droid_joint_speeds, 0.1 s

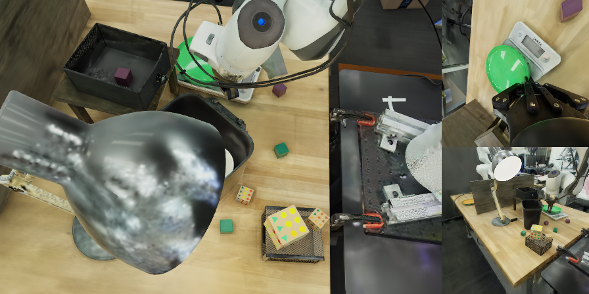R joints -17 26 -2 -133 -88 165 37, 498 -171 52, 21 -39 -89, -42 79 -45, 5. Camera 439 331 691, 4 -44 -90, -99 -13 2

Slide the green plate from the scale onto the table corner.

[-0.08, -0.17, -0.07, -0.19, 0.03, -0.16, 0.26, 1.00]
